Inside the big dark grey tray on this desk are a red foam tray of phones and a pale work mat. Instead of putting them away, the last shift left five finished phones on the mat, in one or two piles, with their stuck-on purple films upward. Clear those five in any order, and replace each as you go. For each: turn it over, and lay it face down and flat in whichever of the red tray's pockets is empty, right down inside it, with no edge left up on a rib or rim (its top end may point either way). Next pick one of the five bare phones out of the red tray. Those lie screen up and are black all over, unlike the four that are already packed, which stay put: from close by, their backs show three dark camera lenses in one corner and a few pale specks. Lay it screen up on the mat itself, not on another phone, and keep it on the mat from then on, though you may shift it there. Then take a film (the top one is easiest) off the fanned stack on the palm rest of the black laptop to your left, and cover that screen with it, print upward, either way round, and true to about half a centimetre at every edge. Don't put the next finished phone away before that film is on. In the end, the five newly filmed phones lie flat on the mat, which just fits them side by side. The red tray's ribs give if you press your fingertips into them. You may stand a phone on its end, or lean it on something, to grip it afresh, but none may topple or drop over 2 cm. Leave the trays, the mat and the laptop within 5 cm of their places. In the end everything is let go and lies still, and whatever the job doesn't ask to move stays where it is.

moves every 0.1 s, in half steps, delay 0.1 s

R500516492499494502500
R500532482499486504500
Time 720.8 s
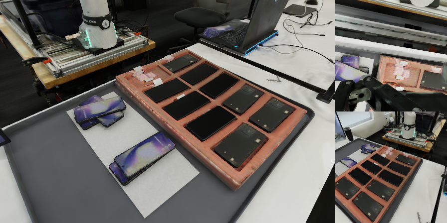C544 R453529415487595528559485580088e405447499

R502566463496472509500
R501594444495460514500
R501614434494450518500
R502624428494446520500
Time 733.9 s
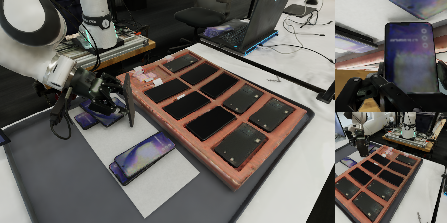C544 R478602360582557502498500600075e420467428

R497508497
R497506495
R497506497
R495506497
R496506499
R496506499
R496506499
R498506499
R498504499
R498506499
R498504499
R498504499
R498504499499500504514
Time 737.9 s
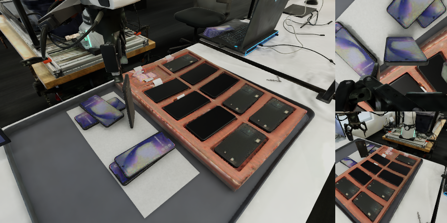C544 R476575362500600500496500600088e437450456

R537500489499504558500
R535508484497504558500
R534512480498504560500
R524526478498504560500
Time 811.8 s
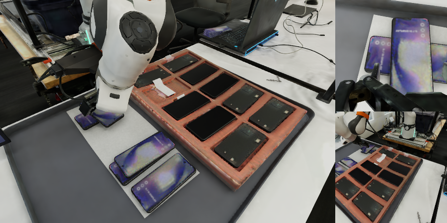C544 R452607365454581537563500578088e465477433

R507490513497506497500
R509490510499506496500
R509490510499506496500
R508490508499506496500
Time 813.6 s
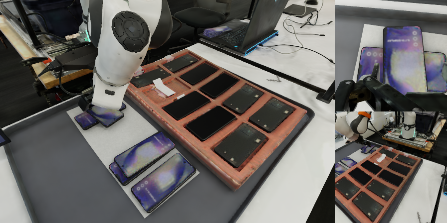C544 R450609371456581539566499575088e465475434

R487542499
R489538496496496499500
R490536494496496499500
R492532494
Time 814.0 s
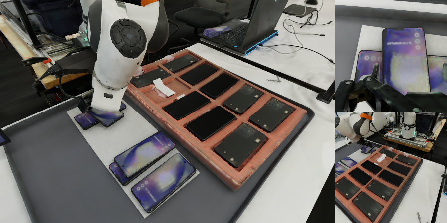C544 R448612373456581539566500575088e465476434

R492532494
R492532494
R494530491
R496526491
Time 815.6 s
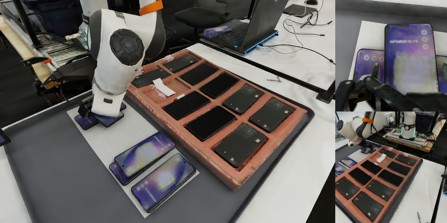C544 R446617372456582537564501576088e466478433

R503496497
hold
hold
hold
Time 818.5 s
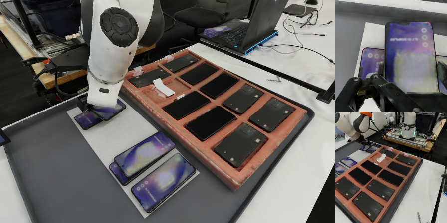C544 R449606370464587533561495579075e459469437

R530472495480482451490
R534482496479482447490
R538486495479482447490
R537484493477482448490
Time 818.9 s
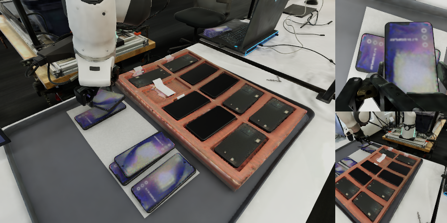C544 R452603369482595525553488584075e452461442

R539482493477480448490
R539482491476480448490
R538480489476482448490
R536480487476482448490
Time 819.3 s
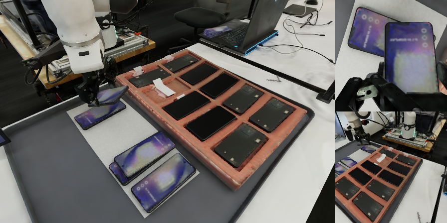C544 R459601368510598515539483590075e444456445

R532480486476482450490
R529480485476482452490
R529482483474482453490
R529482483474482453490
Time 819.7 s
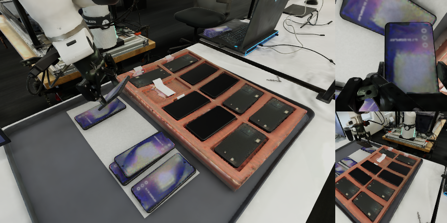C544 R464599367532594508527483595075e439455446

R527482483477482454490
R528482487479482454490
R530482487480482451490
R531482484480482451490
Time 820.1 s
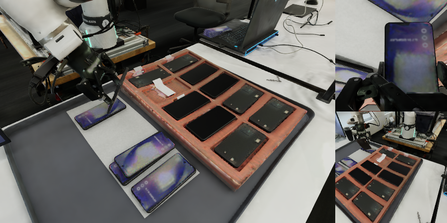C544 R468596366554584502514488598075e435455445

R532486480480484451490
R531492476481484453490
R530498472483484453490
R524518472487488464490
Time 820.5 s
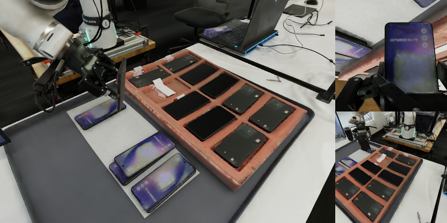C544 R473591366574567501503495600075e432456442

R516536474490492476490
R513546476494496485490
R512546481497496488490
R510538481498498492490
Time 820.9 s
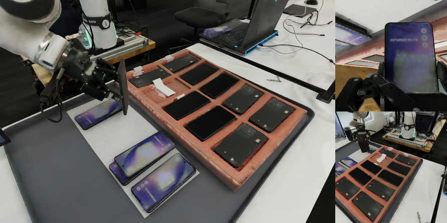C544 R475594365581559502498500600075e430460436

R506536480
R502534481
R500534484
R501534485
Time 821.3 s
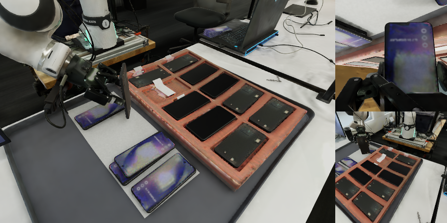C544 R475597364581558502497501600075e431462433

R501528487
R501524487
R501520485
R501518485
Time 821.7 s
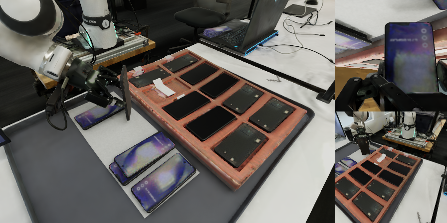C544 R475598364582558502497501600075e431463432

R499518486
R500516490
R501514494
R501508496
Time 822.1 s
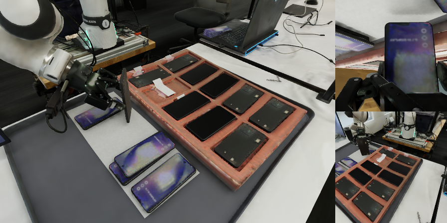C544 R475600363582558501498500600075e431464431

hold
hold
R500494502
R499496502
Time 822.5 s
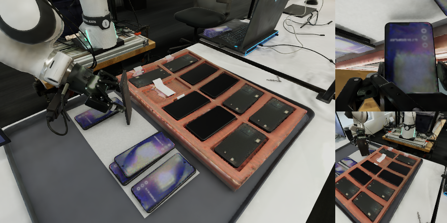C544 R475601362582557501498501600075e431465430

R499496502
R499496502
R499496504
R499496504
R499496504
R499496504
R499500504
R499504504
R499506504
R499510504
R499514504
R499518504
R499516504
R499516504
R499514502
R499514502
R499514502
R499512502
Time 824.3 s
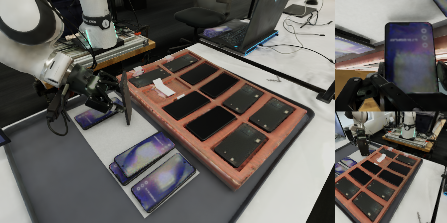C544 R475601363582557501498500600075e431466429

R500510500
R500506500
R500504498
R500504498
R500504498
R500504498
R500504498
R500504498
R500504498
R500504498
R500504498
R500504498500500502514
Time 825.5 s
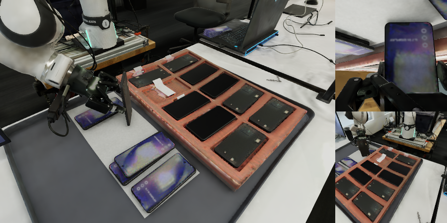C544 R475602363582557501498500600075e431466429

R500504498500500502513
R500504498500500502513
R500502498500500502506
hold
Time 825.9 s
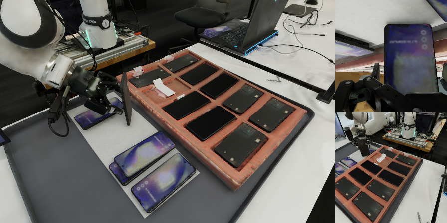C544 R475603363582557502498500600088e431467429

R501496498
R501496498
R500496500
hold
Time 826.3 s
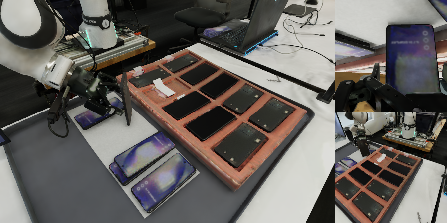C544 R475603362582558501498500600088e431467429

R500496502
R500498502
R484484504499500506500
R470472505501498514500
R461450507501498529500
R455432511501498541500
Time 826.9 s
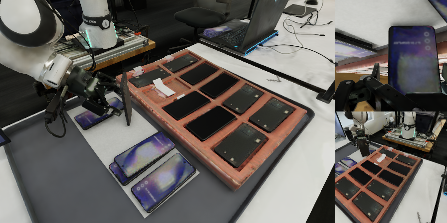C544 R471601360577564501498501600088e432463433

R469420518502498551500
R483416524500500553500
R492418529501500555500
R493424532501500555500
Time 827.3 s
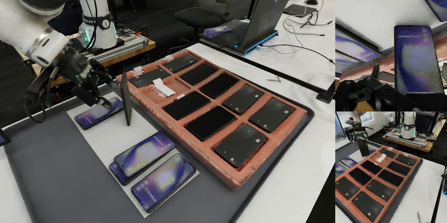C544 R469591359560580501497501600088e433456442

R489430531501502555500
R486432528501502555500
R486438526501504555500
R487440524501504555500
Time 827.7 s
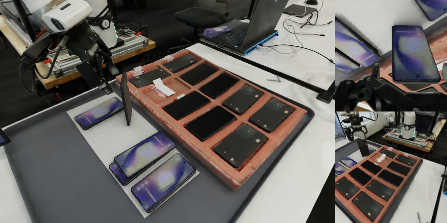C544 R469581360534594501495501600088e435450454

R499458523501504555500
R509472521499504556500
R523488517501504555500
R530496514503504555500
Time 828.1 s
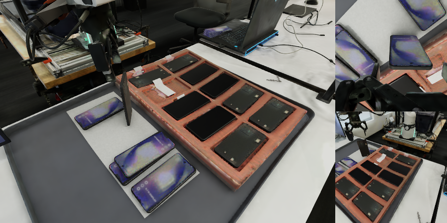C544 R473575362504600498495502600088e437449459

R533498509503504557500
R533502500504504559500
R530508495502506561500
R527514492502506563500
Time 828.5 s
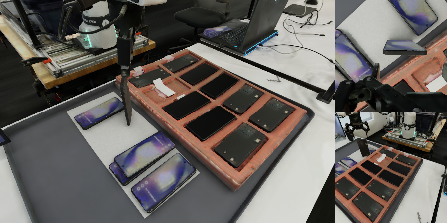C544 R480574365478597498495501600088e444451457

R514528489501506564500
R503540485501504564500
R492550483499504564500
R486554483499504566500
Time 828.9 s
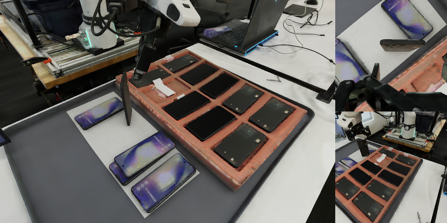C544 R483579365455589498495500600088e454457451

R485554481497504566500
R487552480497504566500
R487550480495504567500
R489546478495504565500
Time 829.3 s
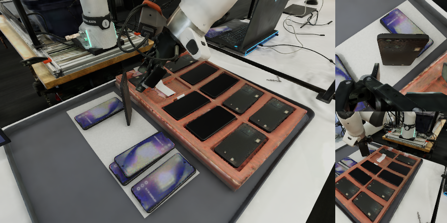C544 R482587366431573498495498600088e467469444

R489532478495504550500
R491526478494504545500
R489516478496504542500
R487510480495502540500
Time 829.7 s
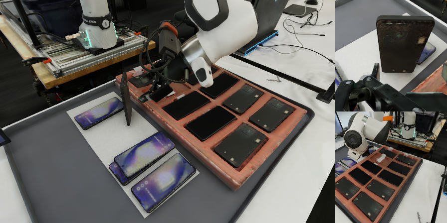C544 R482594365418557498496498600088e477482440

R490506482494502534500
R492506483495502530500
R491504486495502530500
R491502488495502530500
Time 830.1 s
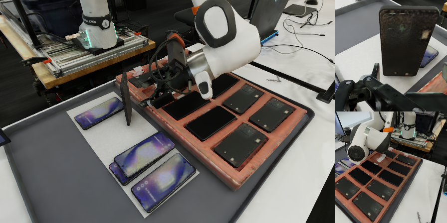C544 R482597365412547498496498600088e482490438

R491500488494502526500
R491498490494502526500
R491496490495502524500
R491492490494502520500
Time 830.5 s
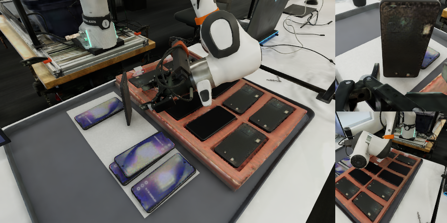C544 R482599365409540498497498600088e485496437

R491490490495502515500
R489486490495502514500
R489484490497502513500
R488482493496500511500
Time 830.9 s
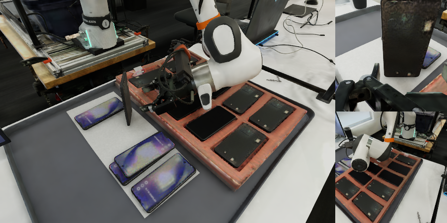C544 R483600364408539498497498600088e486499437

R488484494496500511500
R491488496496500509500
R495494497497500507500
hold
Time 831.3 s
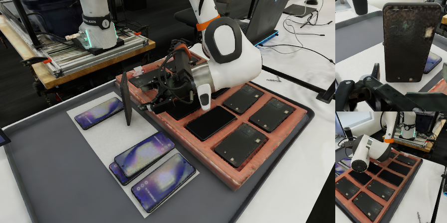C544 R481598363406535497497499600088e487500437

hold
hold
hold
R485502499
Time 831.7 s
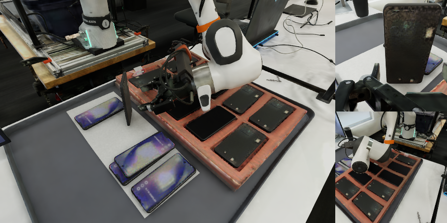C544 R481598363406533497497500600088e487501437

R475506500
R473508500
R470512503
R468516503
R470518503
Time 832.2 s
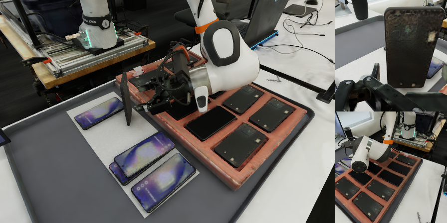C544 R478598363405531498498500600088e487501437

R472518503501498494500
R472518503503500493500
R476514502503500493500
R476514502502500491500
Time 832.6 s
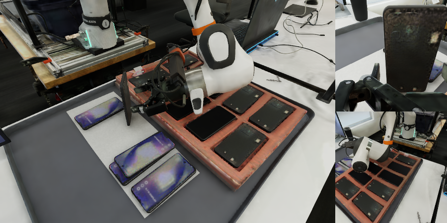C544 R475599363405530498498500600088e487501437

R476514502502498491500
R480512503502498491500
R483510506500498492500
R487508507500498492500
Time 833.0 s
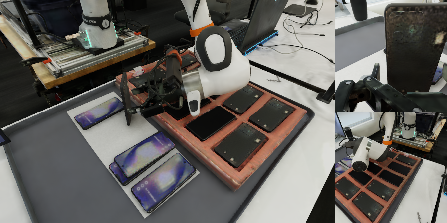C544 R474600362405530498498500600088e486501436

R489506507502498491500
R491504506502498491500
R491504506502498491500
R489502507503500493500
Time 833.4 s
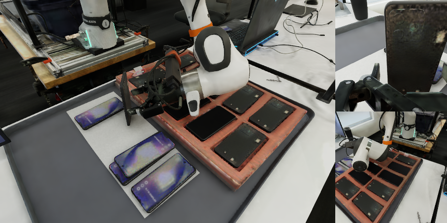C544 R474601362405532497497501600088e486500436

R490502509
R492504508
R496506507
R499504504
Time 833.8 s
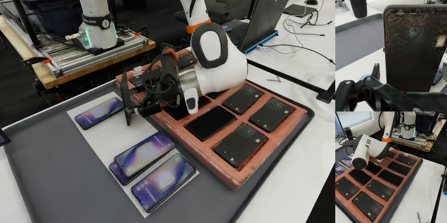C544 R472601363406534498497499600088e485497436

hold
hold
hold
hold
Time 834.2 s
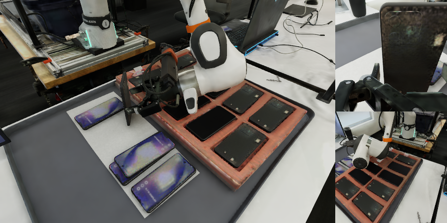C544 R472601363406534498497499600088e485497436

R501500498500500500460
R501500498500500500460
R501500498500500500460
R502502500500500500469
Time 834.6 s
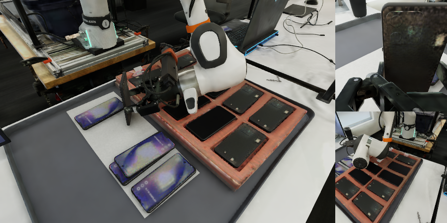C544 R472601363406534497497499600075e484497436

R502502500500500500469
R502502500500500500469
R502502500
R502502500
R502502500
R502502500
R502502500
R502502500
R502502500
R502502500
R502482500
R502462500
R504418501501500498490
R505374505503498493490
R510372518510492481490
